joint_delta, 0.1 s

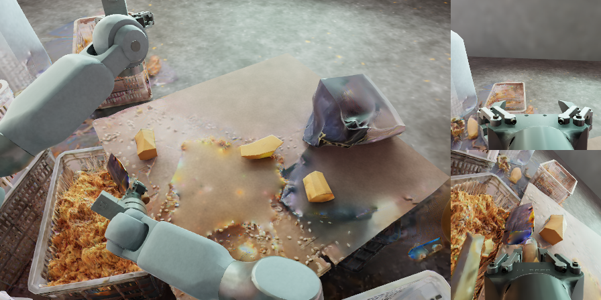R joints 1 90 -67 69 55 -35 27, 632 240 98, 71 41 -57, 70 -46 55, 27. L joints -23 -74 35 -44 -85 24 -55, 907 280 483, 86 41 -29, 43 -90 0, 94. Camera 187 -134 866, 63 13 -76, 20 -98 0

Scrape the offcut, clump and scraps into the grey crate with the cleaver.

R518455511517509523456473 L500500500500500500500501
